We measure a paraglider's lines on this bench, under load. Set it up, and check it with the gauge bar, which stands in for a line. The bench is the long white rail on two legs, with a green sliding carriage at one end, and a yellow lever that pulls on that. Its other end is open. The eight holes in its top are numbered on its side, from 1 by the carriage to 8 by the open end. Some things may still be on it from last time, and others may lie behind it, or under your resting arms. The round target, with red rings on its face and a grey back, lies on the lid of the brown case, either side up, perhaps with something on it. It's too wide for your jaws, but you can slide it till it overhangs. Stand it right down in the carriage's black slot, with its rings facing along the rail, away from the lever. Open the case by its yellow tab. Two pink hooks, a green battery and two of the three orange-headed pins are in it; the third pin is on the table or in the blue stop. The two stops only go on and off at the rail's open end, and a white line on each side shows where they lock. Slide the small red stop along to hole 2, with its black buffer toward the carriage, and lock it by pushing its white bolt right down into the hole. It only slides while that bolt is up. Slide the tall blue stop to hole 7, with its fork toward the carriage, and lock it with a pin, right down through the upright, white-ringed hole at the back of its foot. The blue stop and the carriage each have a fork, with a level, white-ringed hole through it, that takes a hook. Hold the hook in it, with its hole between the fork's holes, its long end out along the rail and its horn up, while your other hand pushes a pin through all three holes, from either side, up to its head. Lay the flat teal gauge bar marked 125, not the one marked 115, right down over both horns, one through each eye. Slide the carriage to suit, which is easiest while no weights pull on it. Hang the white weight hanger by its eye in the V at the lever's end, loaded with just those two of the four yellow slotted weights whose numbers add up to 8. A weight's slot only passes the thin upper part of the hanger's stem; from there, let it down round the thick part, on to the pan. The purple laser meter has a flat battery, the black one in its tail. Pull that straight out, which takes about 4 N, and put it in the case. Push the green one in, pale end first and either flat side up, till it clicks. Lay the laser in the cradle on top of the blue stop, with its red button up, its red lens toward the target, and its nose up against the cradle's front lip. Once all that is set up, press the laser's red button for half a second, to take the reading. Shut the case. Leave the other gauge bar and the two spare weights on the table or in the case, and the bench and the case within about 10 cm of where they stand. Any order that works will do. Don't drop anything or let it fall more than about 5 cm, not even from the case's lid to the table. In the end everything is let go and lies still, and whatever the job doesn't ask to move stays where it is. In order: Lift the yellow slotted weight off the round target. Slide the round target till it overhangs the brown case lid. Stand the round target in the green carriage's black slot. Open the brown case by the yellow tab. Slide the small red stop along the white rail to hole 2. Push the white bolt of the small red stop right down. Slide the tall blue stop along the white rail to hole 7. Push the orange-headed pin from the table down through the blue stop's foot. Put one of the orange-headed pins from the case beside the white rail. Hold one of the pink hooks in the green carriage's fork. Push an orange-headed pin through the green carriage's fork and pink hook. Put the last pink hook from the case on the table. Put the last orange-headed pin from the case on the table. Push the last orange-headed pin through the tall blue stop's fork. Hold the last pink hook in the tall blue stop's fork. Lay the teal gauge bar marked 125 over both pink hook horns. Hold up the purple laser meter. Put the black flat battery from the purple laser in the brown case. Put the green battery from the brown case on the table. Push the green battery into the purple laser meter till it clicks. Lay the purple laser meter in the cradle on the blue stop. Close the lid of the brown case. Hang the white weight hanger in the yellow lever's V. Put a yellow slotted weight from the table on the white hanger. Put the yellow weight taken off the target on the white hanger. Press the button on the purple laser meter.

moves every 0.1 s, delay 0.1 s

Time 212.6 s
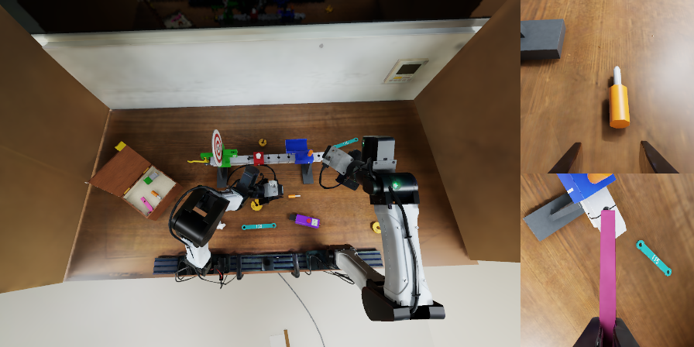C570 R561661314497585553547454576008 L518722307587549504503503400030

L499504496
L499502497
L499502498
L499502498
L499502498
R500502500 L499502498
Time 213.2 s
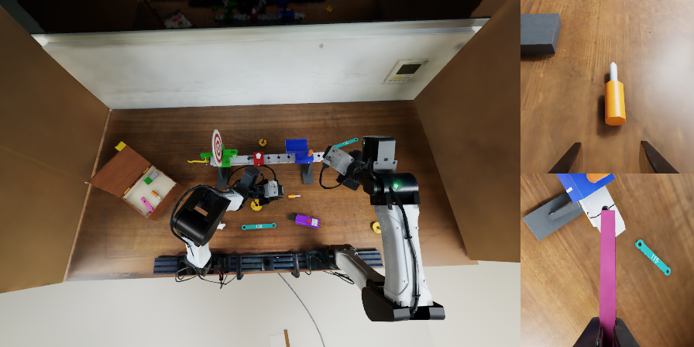C570 R562661314497584553547454575008 L518723307587550503503501400030

R499502500 L499502499
R499502500
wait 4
L508505499
L514509499
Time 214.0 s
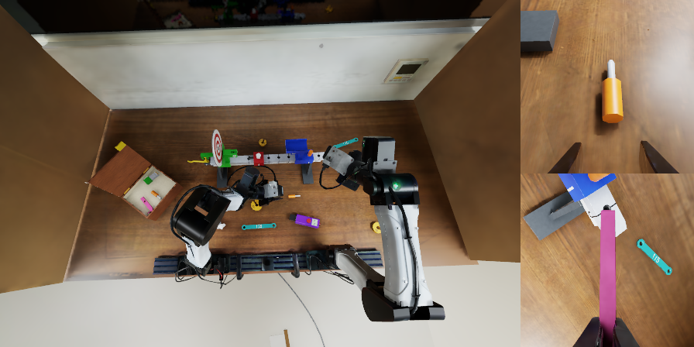C570 R562661314497585553547454576008 L518724306587550502502500400030

L517510500
L515507505
L514503510502497500500
L514500513503497499500
